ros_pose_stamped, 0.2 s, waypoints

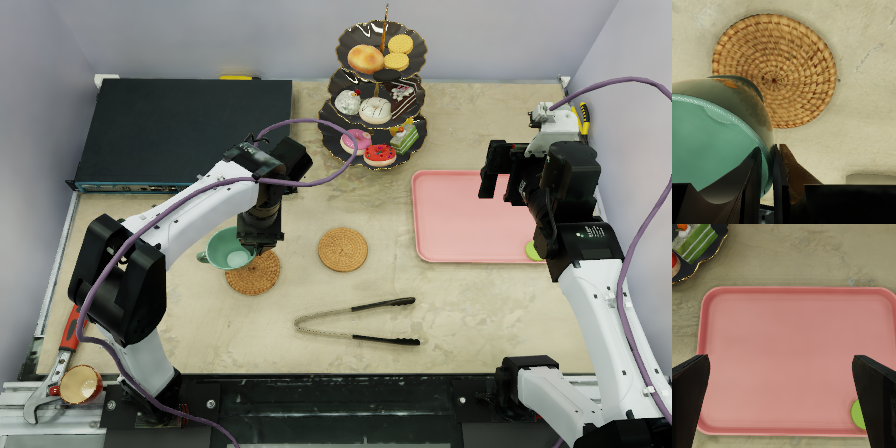R 331 -297 239, 90 -1 -44, -1 -100 0, 87. L 264 146 99, 19 19 -96, 3 -98 -18, 5. Camera -147 16 954, 47 -2 -88, -2 -100 1
right_pose: {position: {x: 0.3313, y: -0.2972, z: 0.2392}, orientation: {x: 0.849, y: -0.004, z: 0.529, w: 0.004}}
right_gripper: {position: 0.0870}
left_pose: {position: {x: 0.2644, y: 0.1459, z: 0.0993}, orientation: {x: -0.991, y: -0.006, z: -0.094, w: 0.093}}
left_gripper: {position: 0.0049}

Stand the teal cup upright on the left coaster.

right_pose: {position: {x: 0.3313, y: -0.2972, z: 0.2392}, orientation: {x: 0.848, y: -0.004, z: 0.530, w: 0.004}}
right_gripper: {position: 0.0874}
left_pose: {position: {x: 0.2583, y: 0.1344, z: 0.0782}, orientation: {x: -0.991, y: 0.015, z: -0.081, w: 0.101}}
left_gripper: {position: 0.0000}
